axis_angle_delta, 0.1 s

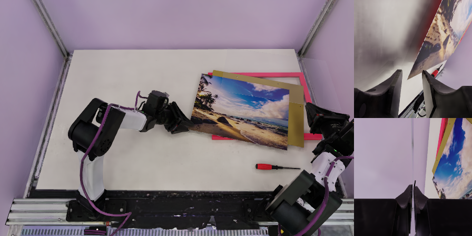R 303 -425 215, 97 -7 -25, -25 3 -97, 1. L 329 -14 36, 31 -72 -62, 26 -57 78, 32. Camera -178 16 968, 50 1 -86, 0 -100 -1

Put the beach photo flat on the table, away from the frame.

right gripper: 0.0
left position: 0.3 -0.9 0.4; rotation: -0.83 -0.55 0.13 3.6; gripper: 3.2
